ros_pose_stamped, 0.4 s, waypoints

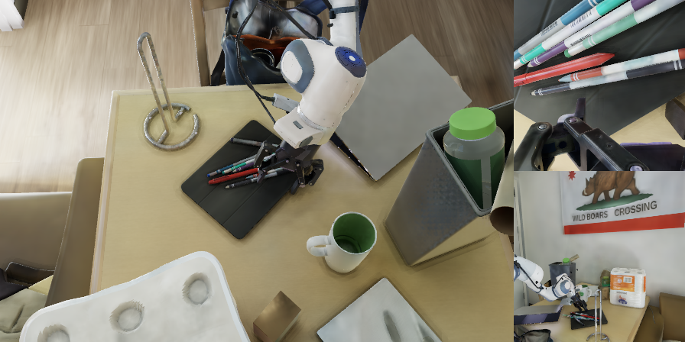R 826 92 22, 36 -32 -87, 5 94 -33, 78. Camera 1281 112 974, -45 -6 -89, -14 99 0
pose: {position: {x: 0.8256, y: 0.0916, z: 0.0222}, orientation: {x: -0.007, y: 0.968, z: -0.167, w: 0.186}}
gripper: {position: 0.0780}

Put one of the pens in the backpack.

pose: {position: {x: 0.8049, y: 0.0761, z: 0.0204}, orientation: {x: -0.033, y: 0.977, z: -0.163, w: 0.133}}
gripper: {position: 0.0783}
